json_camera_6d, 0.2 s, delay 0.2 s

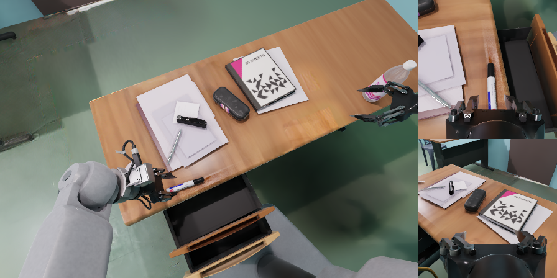R 419 -103 642, -75 -13 65, 42 -85 31, 88. L -103 142 700, 44 17 88, 30 90 -33, 45. Camera 1024, 1 -34 -94
{"right": {"position": [0.419, -0.103, 0.642], "rotation": [-0.514, -0.509, -0.691, 0.420, -0.851, 0.315], "gripper": 0.088}, "left": {"position": [-0.103, 0.142, 0.700], "rotation": [0.845, -0.410, -0.342, 0.303, 0.895, -0.327], "gripper": 0.045}}

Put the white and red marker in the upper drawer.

{"right": {"position": [0.419, -0.103, 0.642], "rotation": [-0.514, -0.509, -0.691, 0.420, -0.851, 0.315], "gripper": 0.088}, "left": {"position": [-0.084, 0.149, 0.734], "rotation": [0.847, -0.410, -0.339, 0.305, 0.896, -0.323], "gripper": 0.044}}
